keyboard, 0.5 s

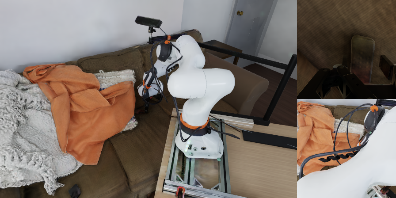R -18 1011 1225, -8 100 1, -1 1 -100, 57. Camera 1041, 0 59 80, 100 0 0

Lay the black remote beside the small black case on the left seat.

> a1 f7 x44
